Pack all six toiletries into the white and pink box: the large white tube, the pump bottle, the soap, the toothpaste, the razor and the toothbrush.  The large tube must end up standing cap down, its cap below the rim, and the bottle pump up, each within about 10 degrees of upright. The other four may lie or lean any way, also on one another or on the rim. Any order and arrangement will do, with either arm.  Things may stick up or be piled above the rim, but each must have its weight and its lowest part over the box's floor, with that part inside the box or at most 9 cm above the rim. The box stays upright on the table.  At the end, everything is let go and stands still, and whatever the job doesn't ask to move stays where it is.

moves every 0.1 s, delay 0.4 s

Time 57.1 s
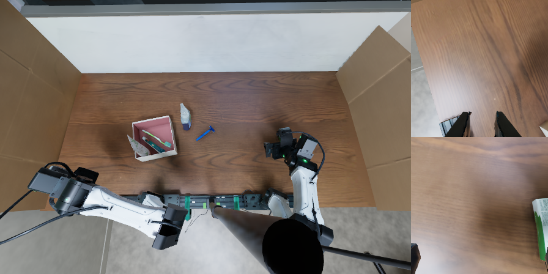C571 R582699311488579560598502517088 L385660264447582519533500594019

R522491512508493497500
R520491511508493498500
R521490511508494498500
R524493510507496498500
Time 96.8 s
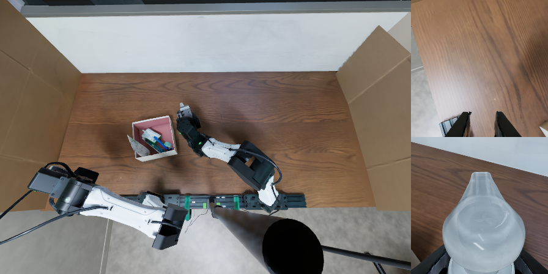C571 R471687350472537589595495532042 L385660264446582519533500594019

R487426498511495512490
R483422496512493512490
R472419494512489513490
R476424494512491512490
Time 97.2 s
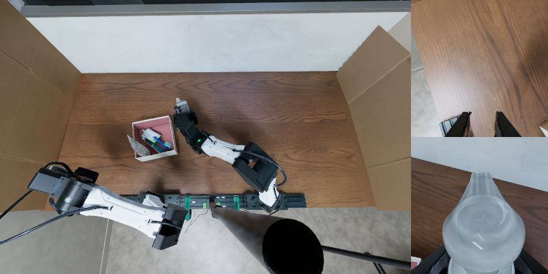C571 R467679351467533588593497536042 L385660264446582519533500594019

R470424490512489513490
R467437482511488511490
R460439477511487512490
R461456470509486510490
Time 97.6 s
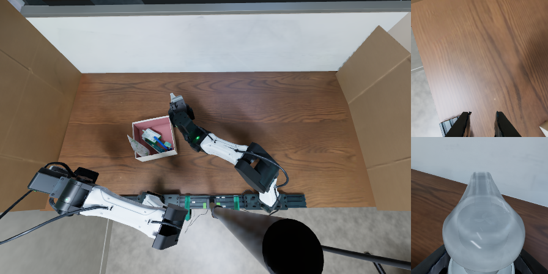C571 R461669352459527587591501542042 L385660264446582519533500594019

R464472467507486508490
R470490468505487506490
R475502469504488504490
R481515471502489501490
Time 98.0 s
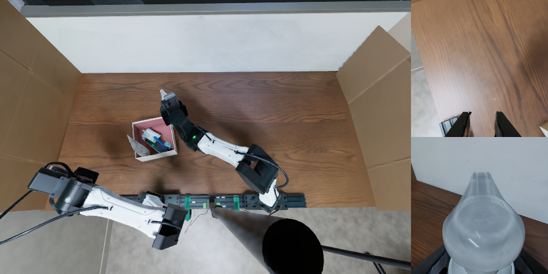C571 R452660347449519584586504552042 L385660264446582519533500594019

R484524473501489498490
R489528479500489498490
R492526485500489498490
R496525491500489498490
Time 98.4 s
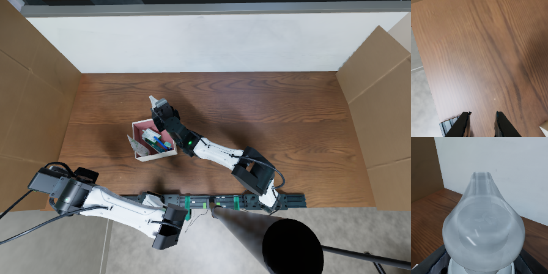C571 R444662339439516578579505561042 L385660264446582519533500594019

R499524496500490497490
R502521500500491498490
R503517502500492498490
R502511501501493499490
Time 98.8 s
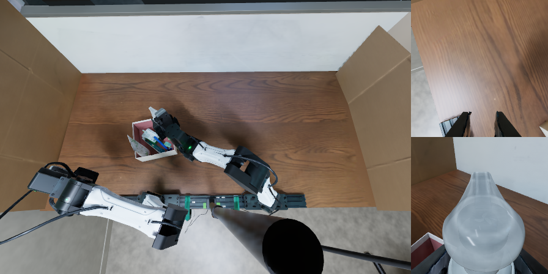C571 R442677335433522571573503568042 L385660264446582519533500594019

R500500498502494501490
R499497497502495502490
R499496498502496503490
R500497499502497503490
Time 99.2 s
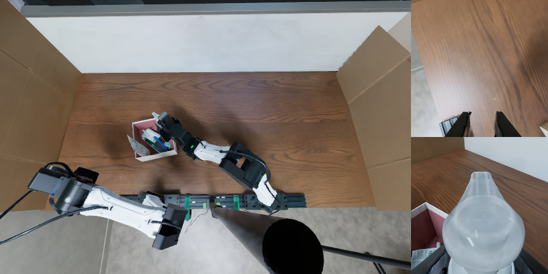C571 R443688337430529565568501573042 L385660264446582519533500594019

R501498500502497502490
R501498499502497501490
R500496499503497502490
R500497499503498502490
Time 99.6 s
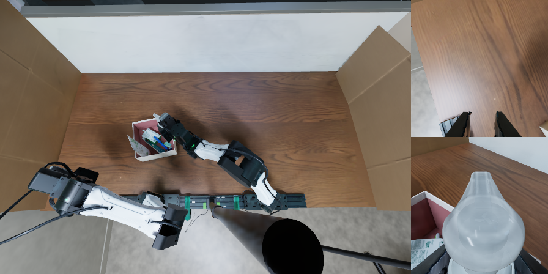C571 R443691337428530562566502575042 L385660264446582519533500594019

R501499499502498501490
R502498499
R502498499
R502498499
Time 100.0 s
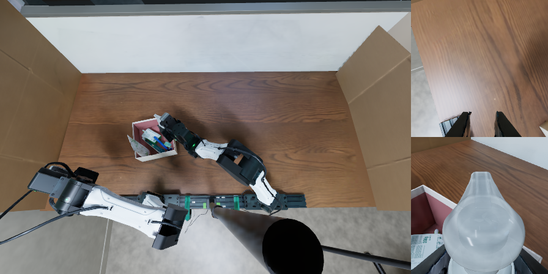C571 R443693337427530561565502576042 L385660264446582519533500594019

R502498499
R502498499
R502498499
R501498499
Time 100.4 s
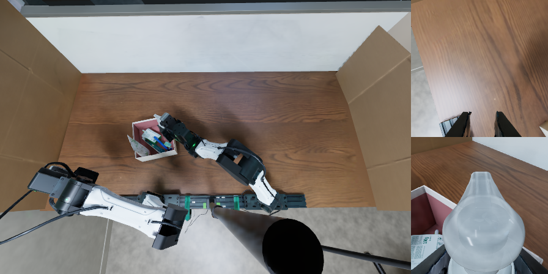C571 R443693337426530561564502577042 L385660264446582519533500594019

R501498499
R501498499
R501498499
R501498500
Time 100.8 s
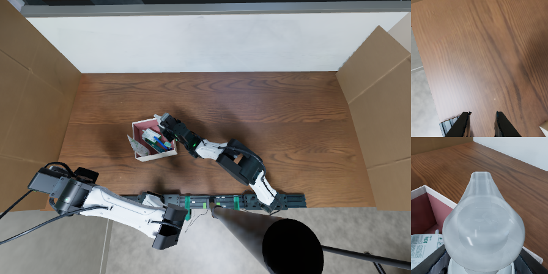C571 R443693337426529560563501577042 L385660264446582519533500594019

R500498500
R500498500
R500498500
R500498500
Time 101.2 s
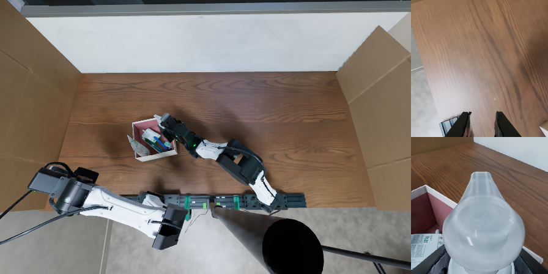C571 R443693337426529560563501578042 L385660264446582519533500594019

hold
R500498499
R500498500
hold
hold
R500498500
R500498500
R500498500
hold
R500498500
R500498500500500501530
R500498500500500501530
R500498500500500500525
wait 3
R507493494
R515485488
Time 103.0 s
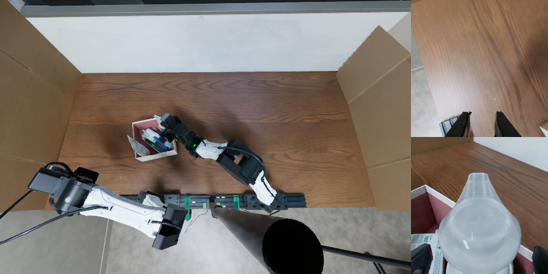C571 R443693337426529560563501578070 L385660264446582519533500594019

R523474482
R527467479501501501500
R530470485501502501500
R531478492500504500500
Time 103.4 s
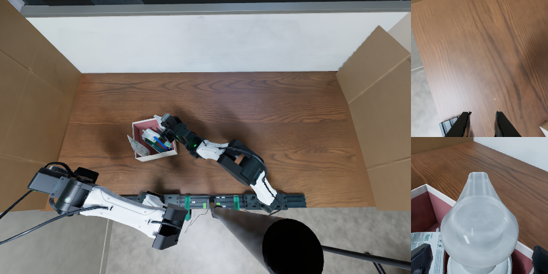C571 R446692335426530560563501578070 L385660264446582519533500594019

R526490498499504499500
R520498502499504499500
R513502502499503499500
R510504502
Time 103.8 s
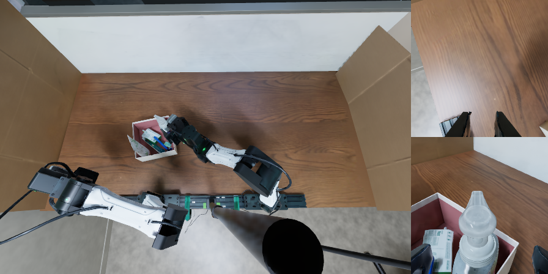C571 R455679329426527561564501577070 L385660264446582519533500594019

R509503502
R509501502
R509501501
R507502500
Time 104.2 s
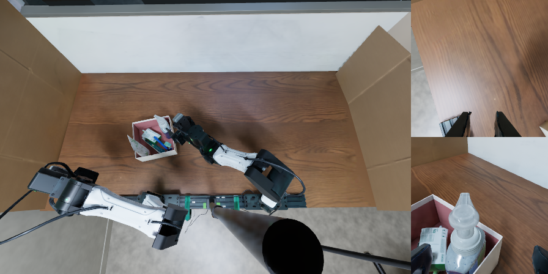C571 R461677329427527563565501576070 L385660264446582519533500594019

R504504500
R501506499
R500506499
R500506499
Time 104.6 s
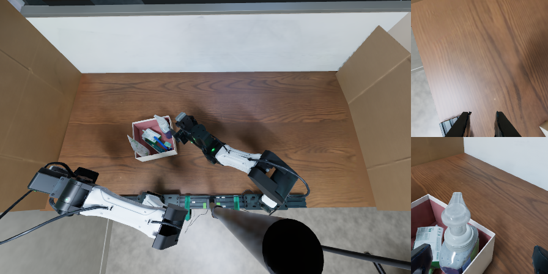C571 R464675330428527564567501574070 L385660264446582519533500594019

R500505499
R500504499
R499504500
R499503500
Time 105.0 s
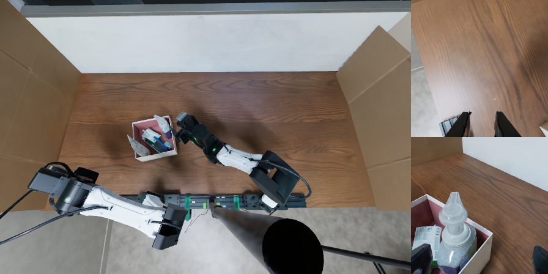C571 R464676330428527564567501574070 L385660264446582519533500594019

R499503500
R499503500
R499503500
R499503500
R499503500
R499502500
R499502500
R499502500
R499502500
R499502500
R499502500
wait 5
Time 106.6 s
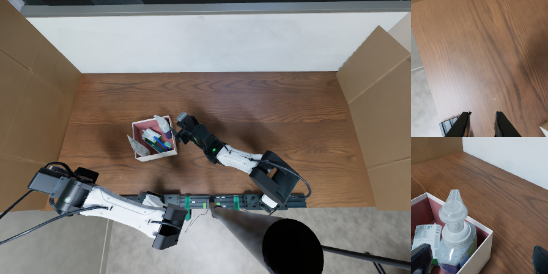C571 R464676330428528564567501574070 L385660264446582519533500594019

hold
hold
hold
hold
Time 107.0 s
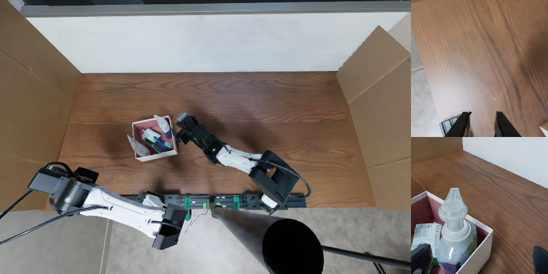C571 R464677330429528564567501574070 L385660264446582519533500594019

hold
hold
hold
hold
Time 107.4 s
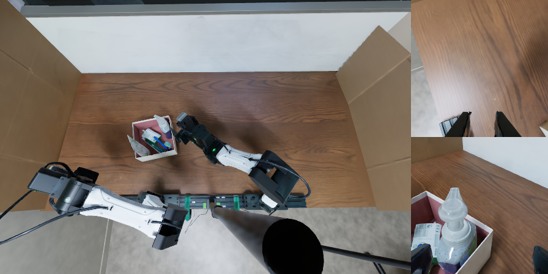C571 R464677330429528564567501574070 L385660264446582519533500594019

hold
hold
hold
hold
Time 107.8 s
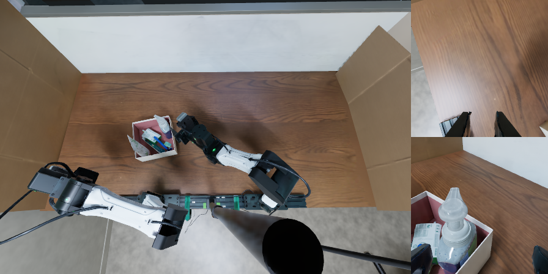C571 R464677330429528564567501574070 L385660264446582519533500594019

done
